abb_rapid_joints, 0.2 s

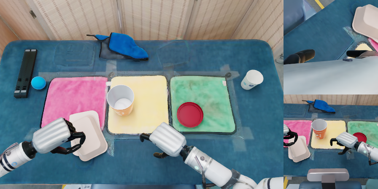R joints 50 -82 -3 -101 -83 61 -14, 323 -30 136, -19 56 -81, 69 66 30, 57, tips -5 91 131, -15 139 146, -20 83 87, -35 85 76, -54 85 73. L joints -47 -71 25 -65 104 97 -35, 323 195 198, -29 -69 -66, 67 -64 38, 0, tips 0 103 110, 20 108 139, 23 82 86, 33 89 71, 50 88 64. Camera 212 -13 850, 41 1 -91, -2 -100 -2
T_ROB_R: MoveAbsJ [49.5,-82.0,-3.1,-101.2,-82.5,60.9,-14.4], vmax, fine, tool0;
T_ROB_R: g_MoveTo 56.8;
T_ROB_R: Set_thumb [-5.4,91.4,131.0];
T_ROB_R: Set_index [-14.7,138.8,146.4];
T_ROB_R: Set_middle [-20.1,83.0,87.5];
T_ROB_R: Set_ring [-35.5,85.3,75.5];
T_ROB_R: Set_little [-54.3,85.2,72.9];
T_ROB_L: MoveAbsJ [-46.6,-70.8,25.0,-65.3,103.5,96.8,-35.1], vmax, fine, tool0;
T_ROB_L: g_MoveTo 0.0;
T_ROB_L: Set_thumb [-0.2,103.4,109.6];
T_ROB_L: Set_index [20.0,108.3,139.2];
T_ROB_L: Set_middle [22.5,82.2,85.8];
T_ROB_L: Set_ring [33.4,88.6,70.6];
T_ROB_L: Set_little [50.1,87.8,64.2];

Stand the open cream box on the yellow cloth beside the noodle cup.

T_ROB_R: MoveAbsJ [49.3,-82.1,-3.2,-101.1,-82.4,60.9,-14.6], vmax, fine, tool0;
T_ROB_R: g_MoveTo 54.6;
T_ROB_L: MoveAbsJ [-47.1,-71.1,24.9,-63.7,103.2,95.9,-34.2], vmax, fine, tool0;
T_ROB_L: g_MoveTo 17.0;
T_ROB_L: Set_thumb [0.1,103.0,111.0];
T_ROB_L: Set_index [20.1,109.6,139.9];
